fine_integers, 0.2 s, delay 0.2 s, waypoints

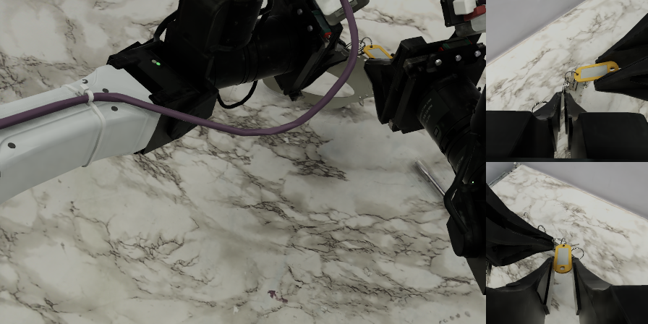R 523 -14 168, 72 65 -25, 64 -76 -14, 21. L 537 39 143, 71 -64 -30, -67 -74 -1, 2. Camera 134 -4 755, 36 14 -92, 37 -93 0
52344,-1401,16770,-20439,-6229,-14987,2061,53667,3905,14344,20879,-8181,15351,208

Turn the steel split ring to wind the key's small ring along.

51920,-1476,16085,-19013,-4029,-13991,0,53993,4189,14125,20997,-8075,15463,0
